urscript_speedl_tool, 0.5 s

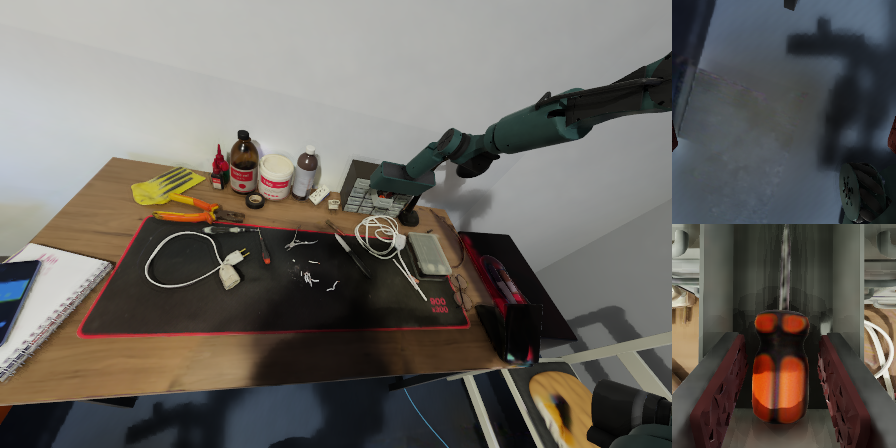R 269 415 541, -4 91 42, 100 0 9, 28. L -397 887 -161, -11 96 27, 92 0 40, 86. Base. Head -28 52. Camera 558, 20 72 67, 96 -27 0

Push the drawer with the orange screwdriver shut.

speedl(in_tool([0.007, 0.001, -0.081, 0.00, 0.33, 0.00]), a=5) # right
rq_move(148) # right
speedl(in_tool([0.000, 0.000, 0.000, 0.00, 0.00, 0.00]), a=5) # left
rq_move(0) # left
set_base([0.000, 0.000, 0.003])
set_head([0.00, 0.00])
